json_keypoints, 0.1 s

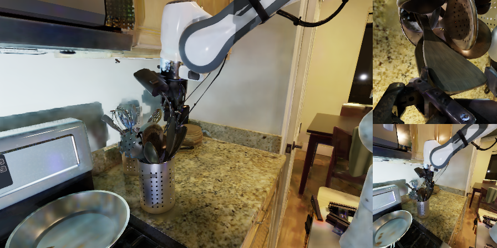R 551 92 268, 22 -15 -96, 89 -38 26, 76. Camera 146 574 466, 56 -77 -29, -81 -59 1
{"arm": {"points": [525.4, 110.7, 383.7, 508.7, 110.4, 255.6, 593.8, 74.2, 280.3]}}

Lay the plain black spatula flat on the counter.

{"arm": {"points": [529.1, 110.1, 380.4, 530.0, 100.6, 257.6, 579.1, 79.0, 272.2]}}
